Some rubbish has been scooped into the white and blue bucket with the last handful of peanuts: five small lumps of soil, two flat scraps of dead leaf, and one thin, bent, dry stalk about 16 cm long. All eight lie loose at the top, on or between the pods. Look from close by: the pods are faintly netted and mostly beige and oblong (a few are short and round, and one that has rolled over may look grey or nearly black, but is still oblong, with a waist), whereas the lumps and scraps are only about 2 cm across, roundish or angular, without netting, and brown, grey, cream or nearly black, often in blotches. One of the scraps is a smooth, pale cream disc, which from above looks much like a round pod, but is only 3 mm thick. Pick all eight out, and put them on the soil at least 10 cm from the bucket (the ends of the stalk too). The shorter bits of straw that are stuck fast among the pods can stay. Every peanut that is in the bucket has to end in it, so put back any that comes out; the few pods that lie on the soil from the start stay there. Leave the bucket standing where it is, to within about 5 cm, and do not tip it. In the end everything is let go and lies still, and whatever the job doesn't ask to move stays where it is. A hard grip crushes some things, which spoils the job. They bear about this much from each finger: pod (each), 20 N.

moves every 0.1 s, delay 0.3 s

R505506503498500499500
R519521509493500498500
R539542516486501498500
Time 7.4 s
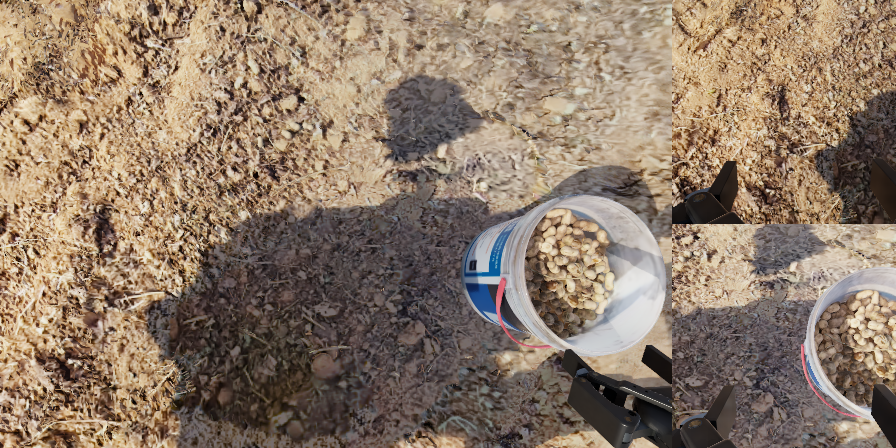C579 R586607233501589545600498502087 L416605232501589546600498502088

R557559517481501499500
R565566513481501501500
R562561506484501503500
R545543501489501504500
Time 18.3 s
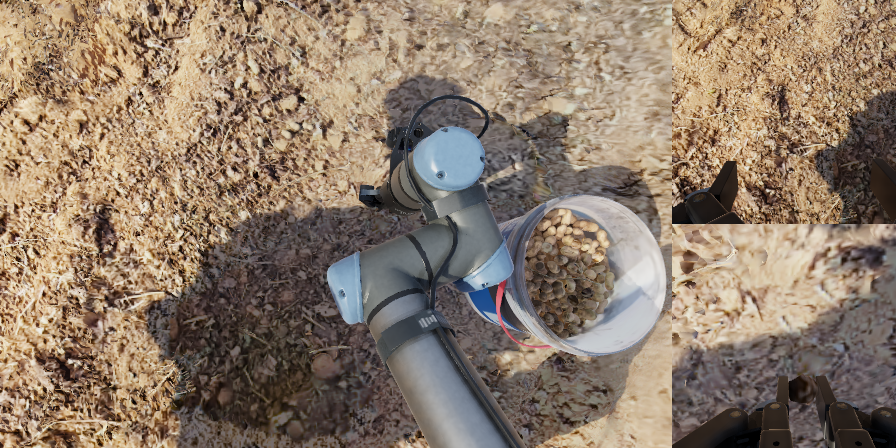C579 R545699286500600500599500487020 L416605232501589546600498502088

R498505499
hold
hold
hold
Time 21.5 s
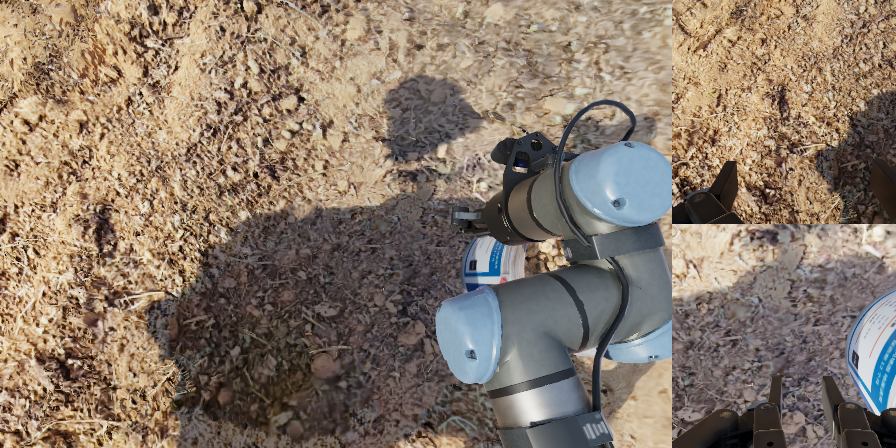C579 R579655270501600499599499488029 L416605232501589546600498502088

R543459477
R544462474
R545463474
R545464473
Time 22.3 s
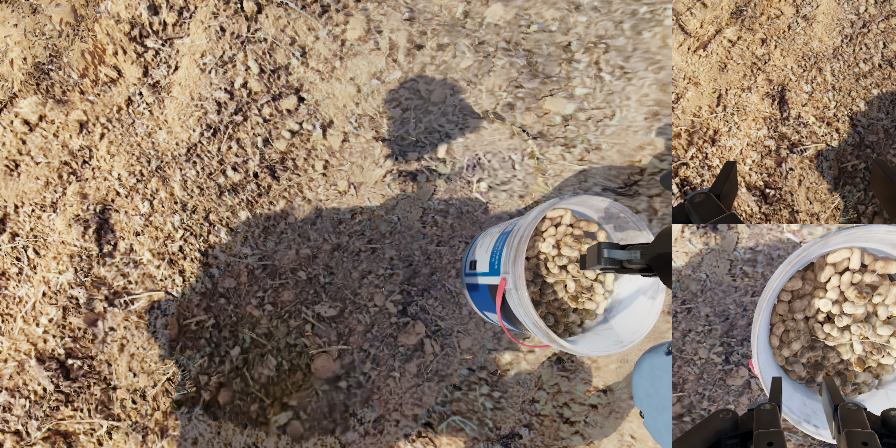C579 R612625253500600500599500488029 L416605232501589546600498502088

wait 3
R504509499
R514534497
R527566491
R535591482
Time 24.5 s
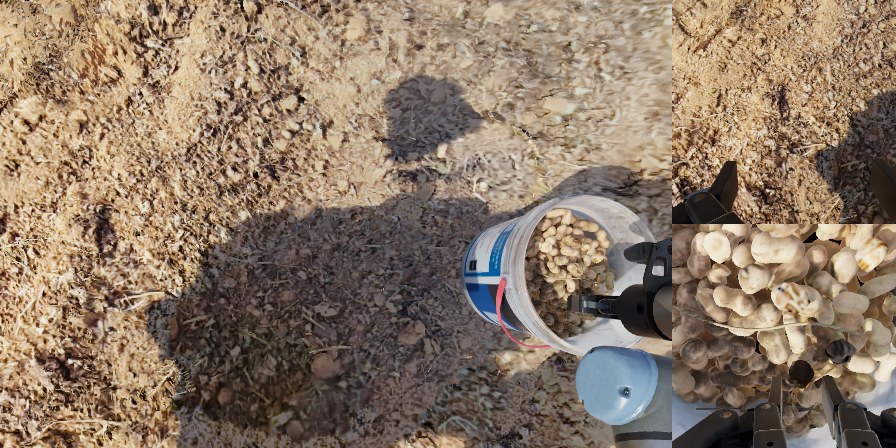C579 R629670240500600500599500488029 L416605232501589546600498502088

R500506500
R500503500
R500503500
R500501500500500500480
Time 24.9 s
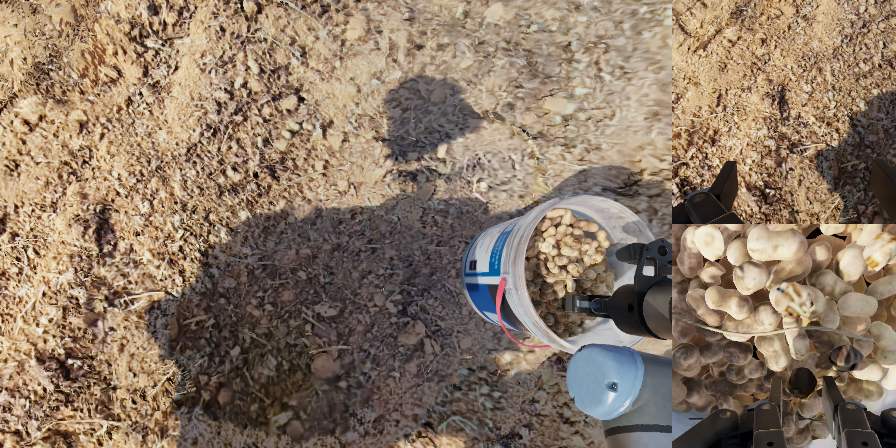C579 R629673240500600500599500488029 L416605232501589546600498502088

R500501500500500500480
R500501500500500500481
R500501500500500500490
R500501500500500500490
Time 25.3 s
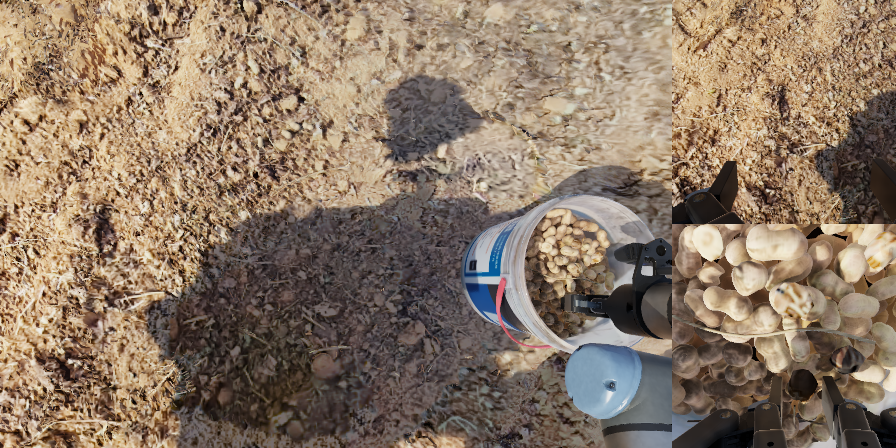C579 R629673240500600500599500488019 L416605232501589546600498502088

R500501500500500500490
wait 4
R500497499
R499494499
R498487498
R498481498
R497469499
R495461501500499500490
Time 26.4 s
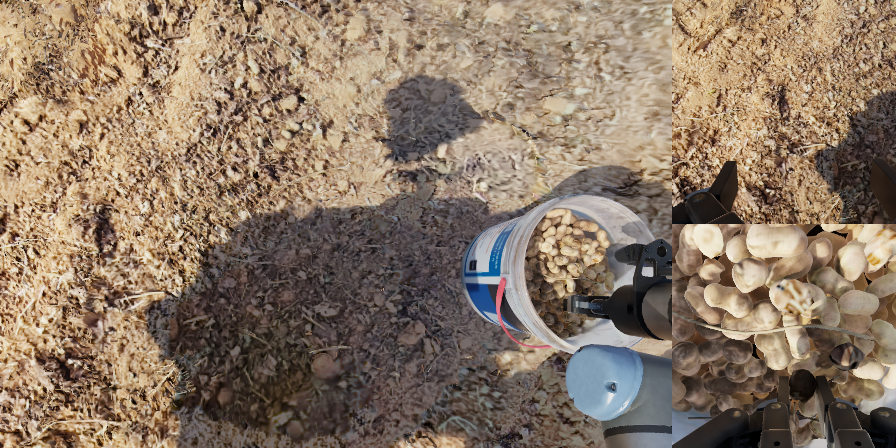C579 R629672240500600500599500488019 L416605232501589546600498502088

R484457513
R475460522500498500490
R466464530
R464466530501498500490
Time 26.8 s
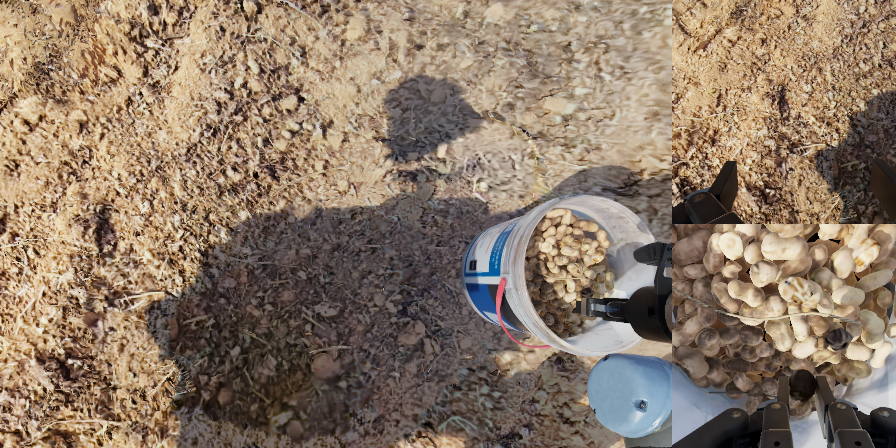C579 R627660240500600499599500488019 L416605232501589546600498502088

R460469528500498500490
R458469525
R456469521500498500490
R455468519
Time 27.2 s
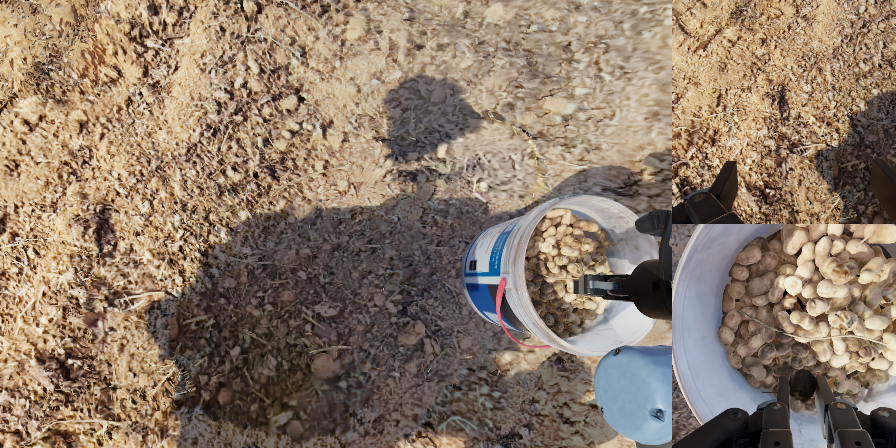C579 R614648250500600500600500491019 L416605232501589546600498502088

R454469517500498500490
R454468517
R454469517
R454469517
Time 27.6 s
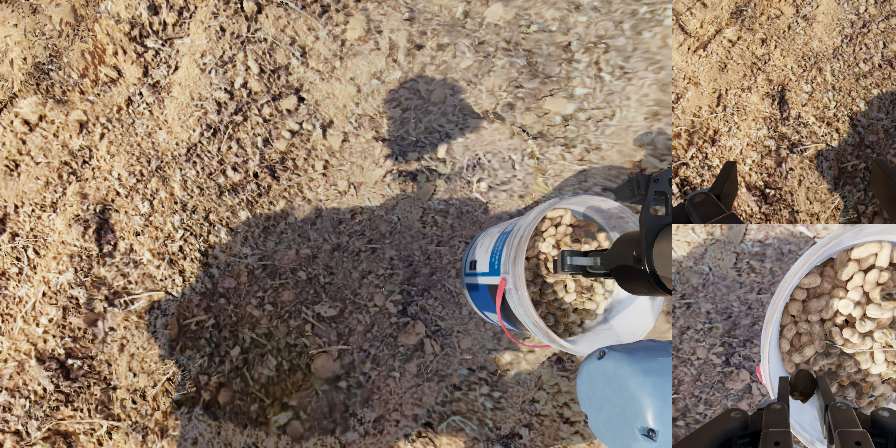C579 R598637257500600500600500492019 L416605232501589546600498502088

R470480510
R487491504
hold
hold
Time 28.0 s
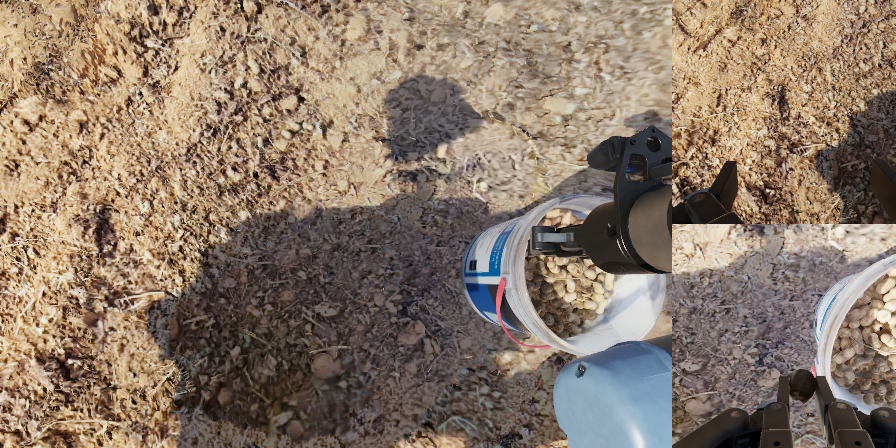C579 R582626263500600500600500493019 L416605232501589546600498502088

hold
R497505504
R488521513
R474544525
R460568532
R449587534
R442600529
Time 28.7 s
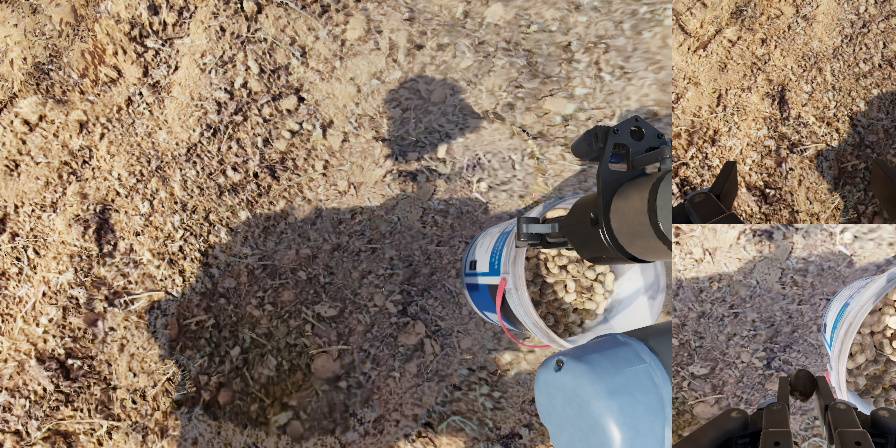C579 R578633267500600500600500493019 L416605232501589546600498502088

R438608520
R439608509
R444604498
R451594490
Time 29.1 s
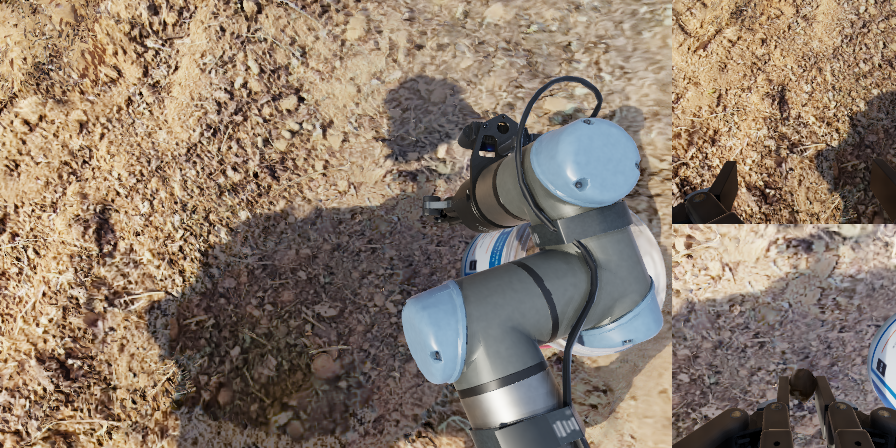C579 R558666277500600500600500493019 L416605232501589546600498502088

R460580485
R471560484
R483538488
R493517494
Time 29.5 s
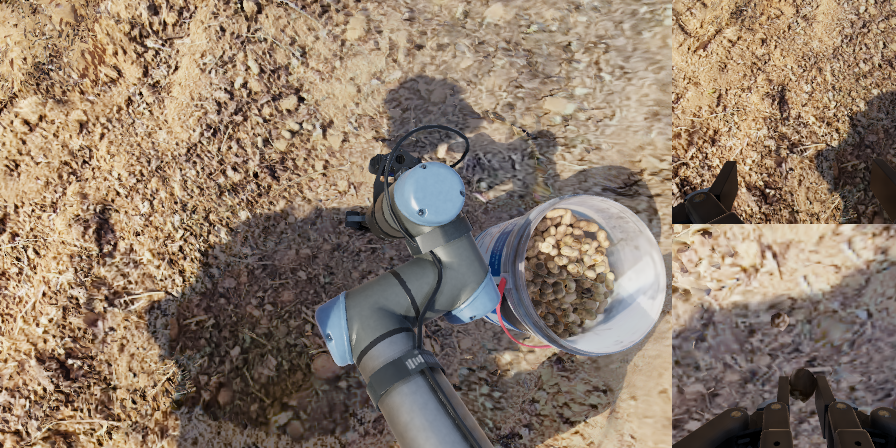C579 R539703274500600500600500493019 L416605232501589546600498502088

R498505499
hold
hold
hold
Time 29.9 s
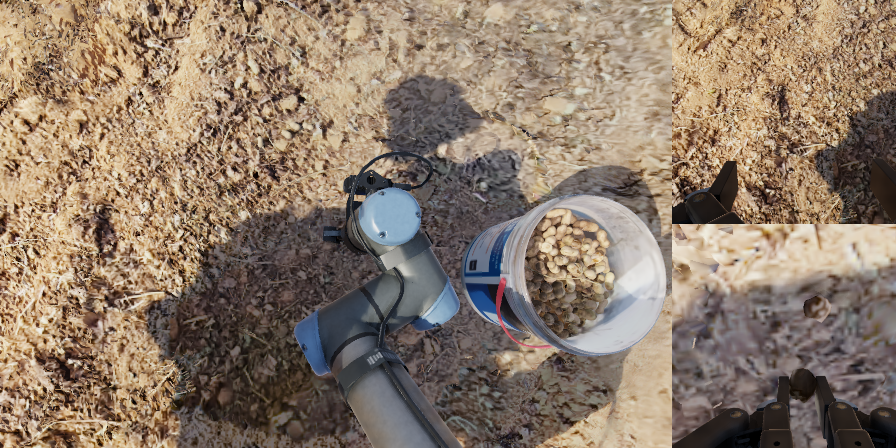C579 R536710272500600500600500493019 L416605232501589546600498502088

R500506500
R500511500
R500512500
R500510499
R500506499500499500514
R500504499500499500507
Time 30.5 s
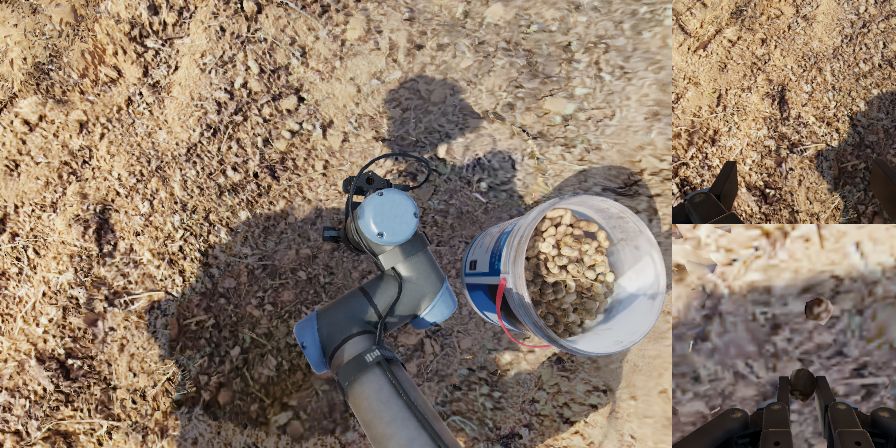C579 R536713272500600500600500493019 L416605232501589546600498502088

R500500499500500500507
R500499499
R500493499
R500487500
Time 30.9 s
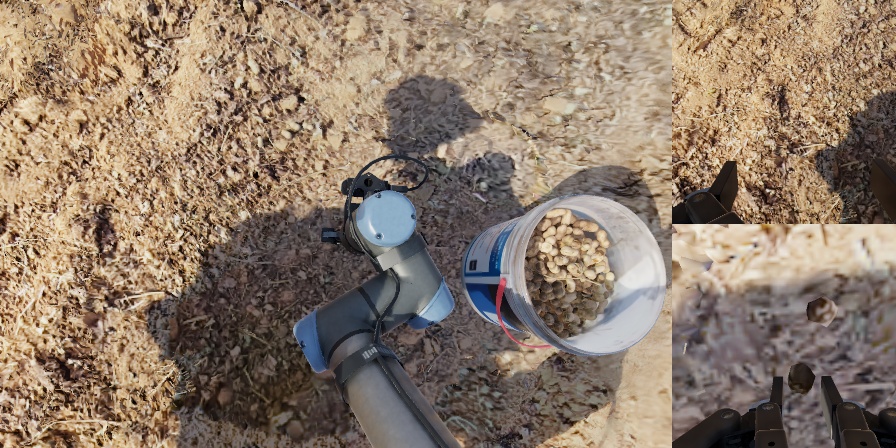C579 R536714272500600500600500494027 L416605232501589546600498502088

R502473500
R503464501
R515452498501499501500
R527446496501498502500
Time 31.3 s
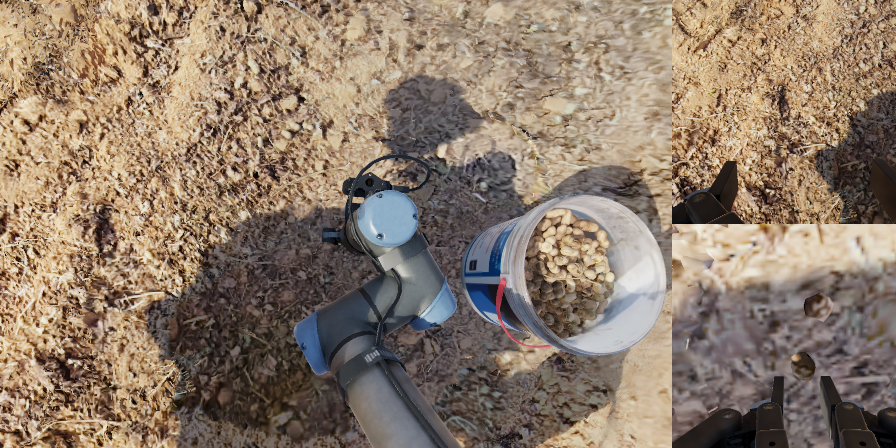C579 R536708272501600499600499493026 L416605232501589546600498502088

R540445492501498503500
R544448491500499503500
R547451491500499503500
R547451490500499503500
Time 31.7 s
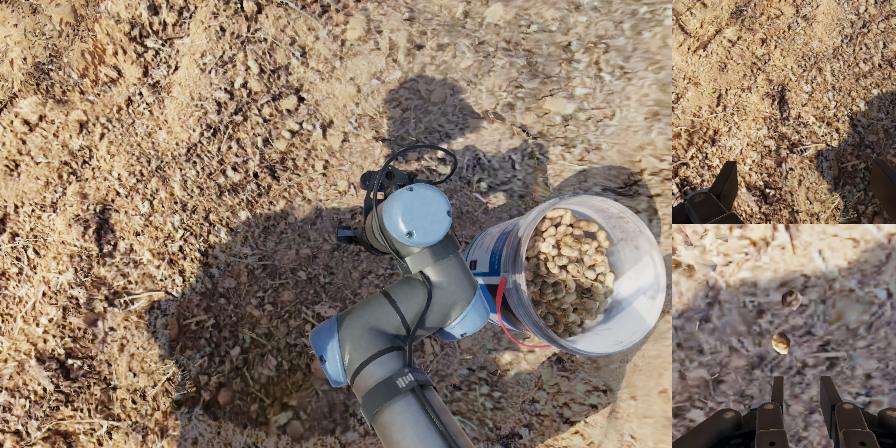C579 R546690270498600500600502495026 L416605232501589546600498502088

R547450491501498504500
R545448491501498503500
R543447492500498503500
R541446492500499503500
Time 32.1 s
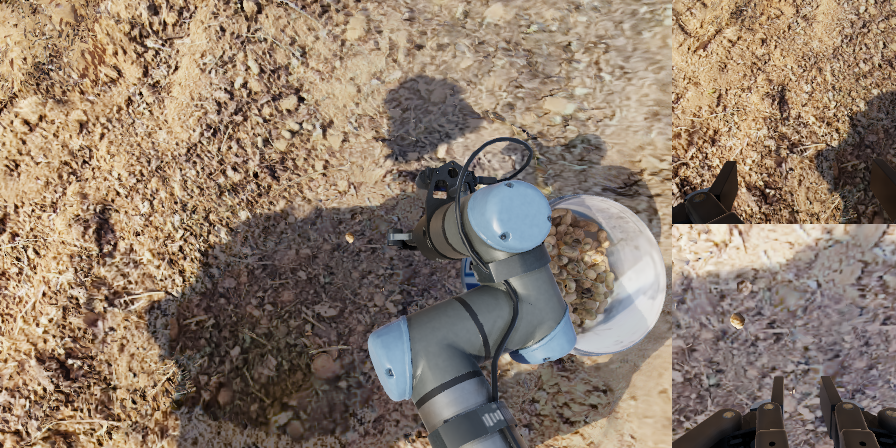C579 R561675267495600500600505496026 L416605232501589546600498502088

R542446493500499503500
R543446493501499503500
R547450495501498503500
R550453497501498503500
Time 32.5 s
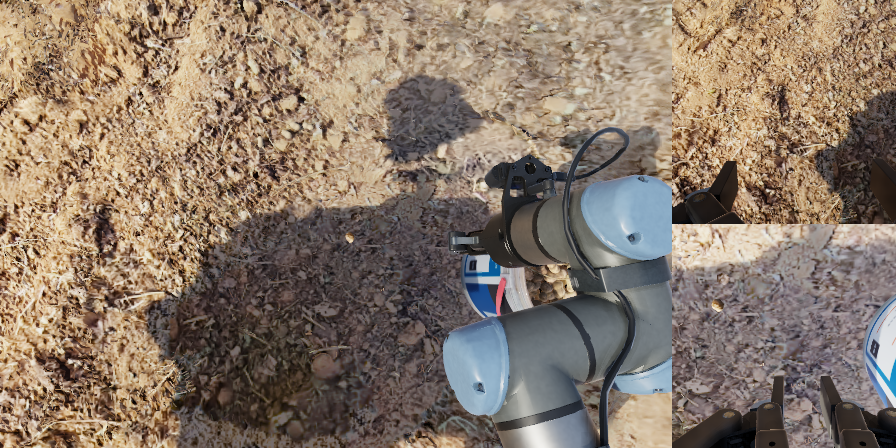C579 R576656264491600500600509498026 L416605232501589546600498502088

R554457500500498503500
R555460501
R557463501
R558464501
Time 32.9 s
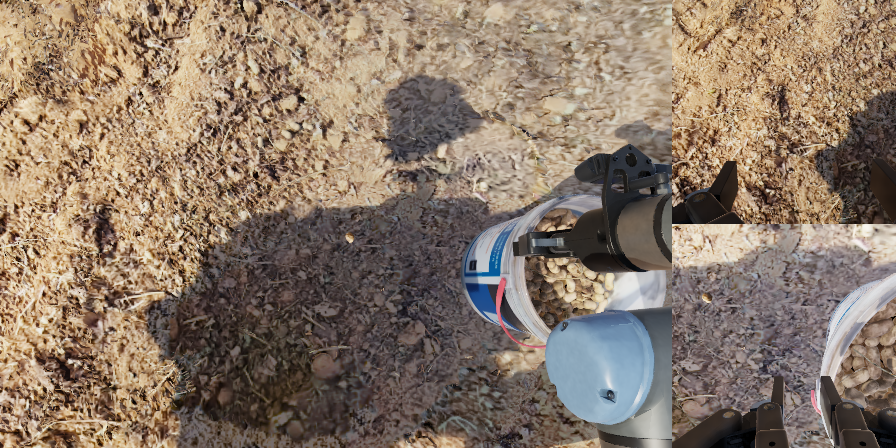C579 R596637263487599500599513501026 L416605232501589546600498502088

R538477501
R517490501
hold
hold
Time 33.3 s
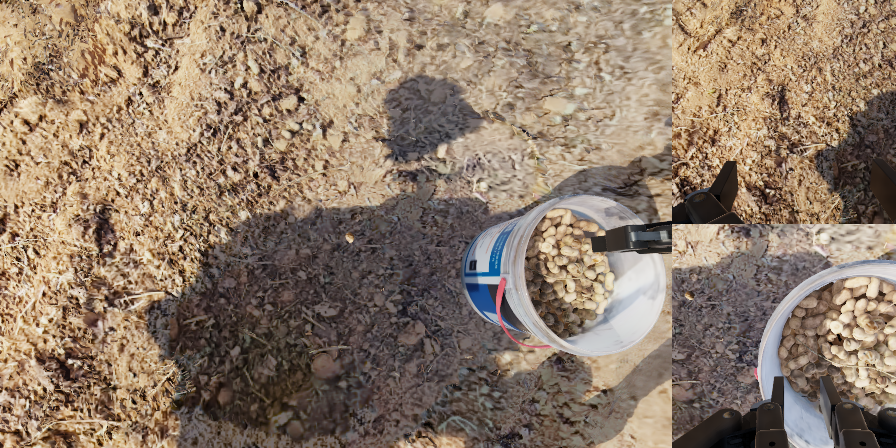C579 R613626263487599500599513501026 L416605232501589546600498502088

R505511503
R518536509
R534568513
R544588510
R542586504
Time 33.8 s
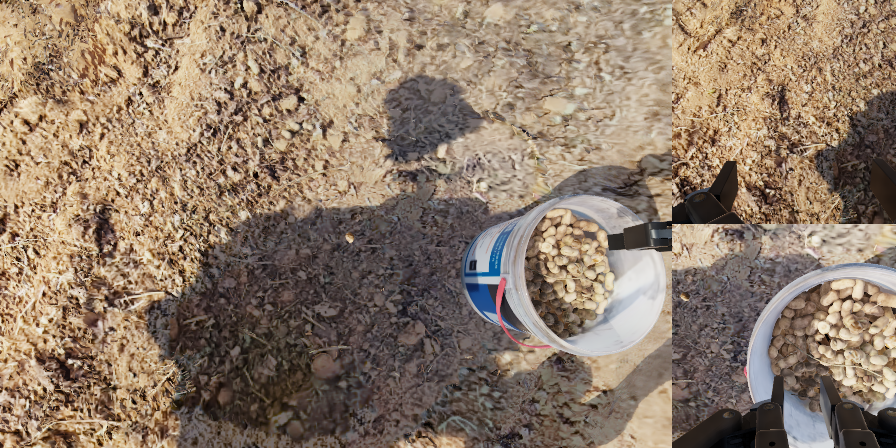C579 R615630264487599500599513501026 L416605232501589546600498502088

R530562499
R515530498
R504508499
hold
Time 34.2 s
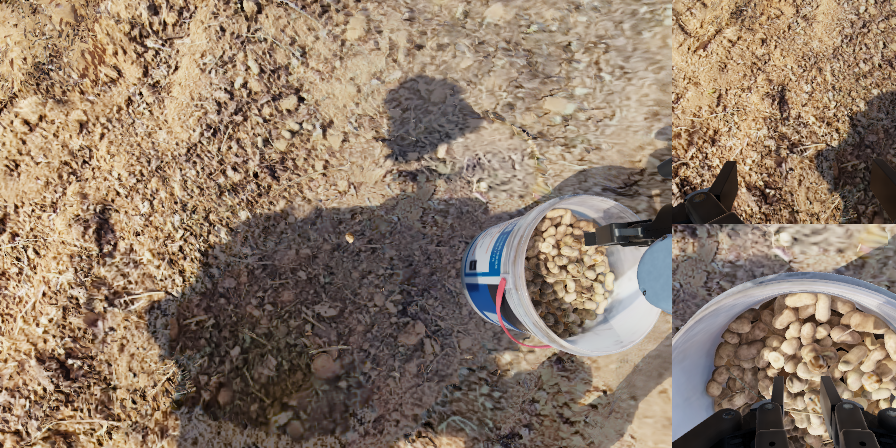C579 R629658267487599500599513501026 L416605232501589546600498502088

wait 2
R500505500
R499510500
R498514500
R498513500
R498511500
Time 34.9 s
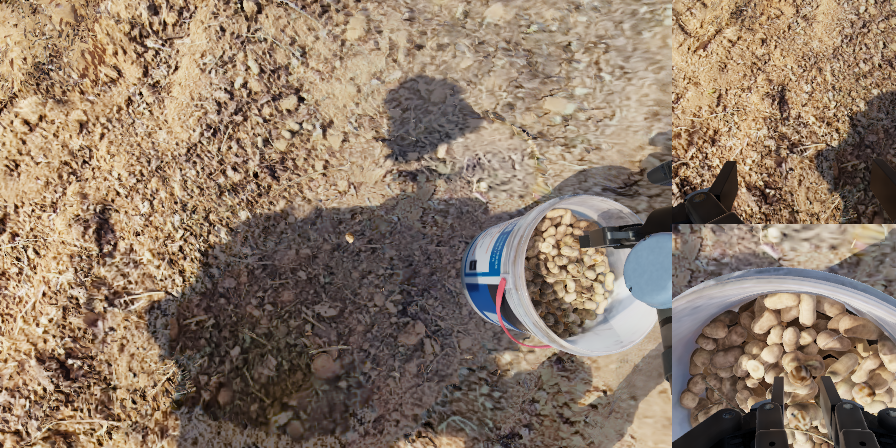C579 R630662267487599500599513501026 L416605232501589546600498502088

R499510500
R499508500
R499506500
R499503500
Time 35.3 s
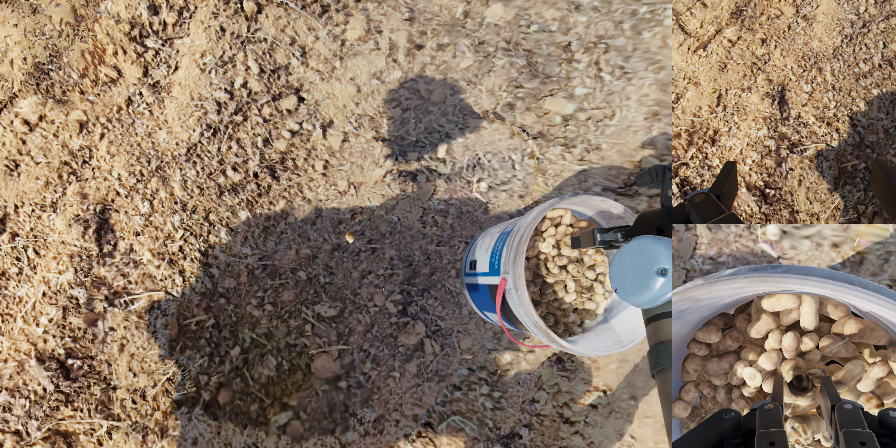C579 R629666267487599500599513501026 L416605232501589546600498502088

R499502500
R500501500500500501484
R500501500500500501484
R500500500500500501484
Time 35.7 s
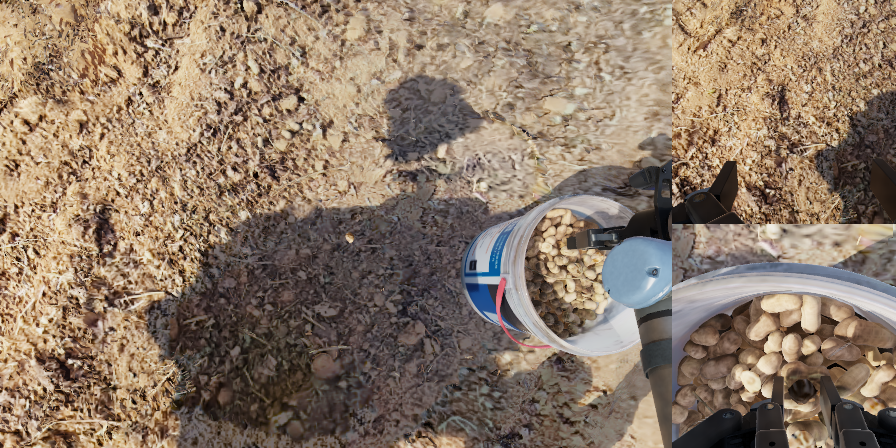C579 R629667267487599500599513501026 L416605232501589546600498502088

R500500500500500500491
R500500500500500500491
R500500500500500500491
hold
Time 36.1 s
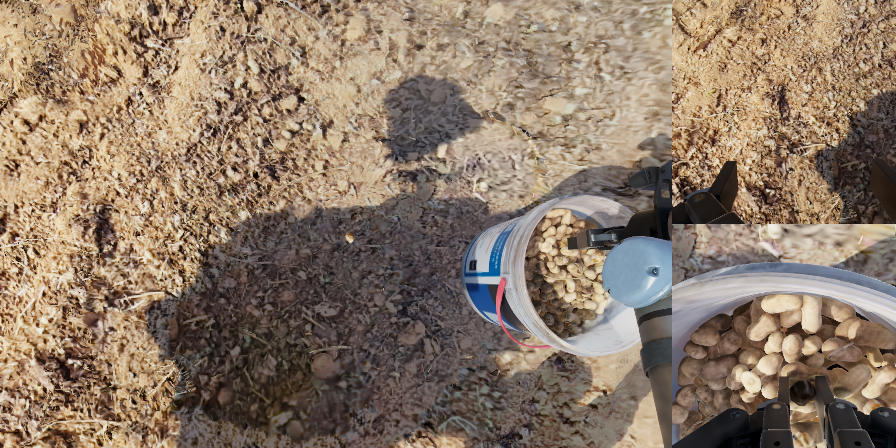C579 R629667267486599500599514501019 L416605232501589546600498502088

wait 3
R501497500
R501494500
R502486500
R503480500
R502468500501496498490
R501461499501492496490
R483456497501488494490
R465456495501488494490
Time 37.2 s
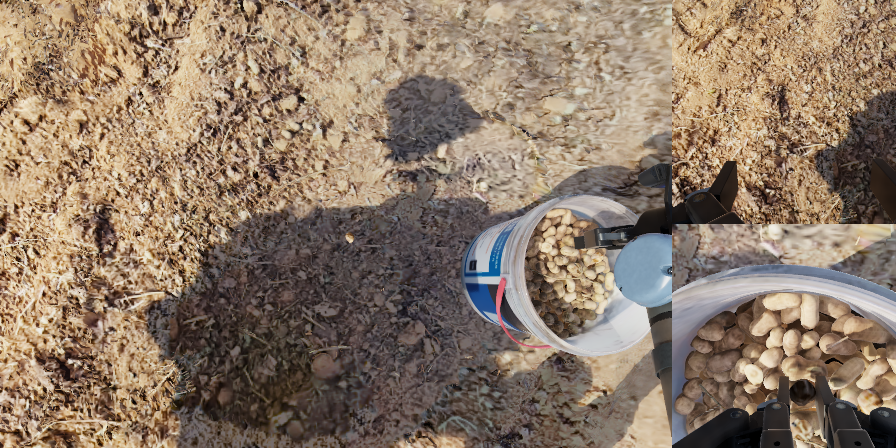C579 R630662267486599499599514501019 L416605232501589546600498502088

R449459494501488494490
R447462495501488495490
R447464502501488495490
R447463509501488495490
